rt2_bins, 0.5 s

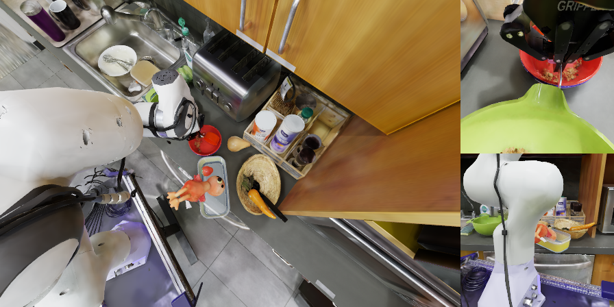R 434 220 54, 6 -12 -99, -88 -47 0, 3. Camera 365 -107 806, 17 23 -96, 83 -56 1

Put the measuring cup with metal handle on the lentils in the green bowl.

0 128 128 128 128 128 128 255
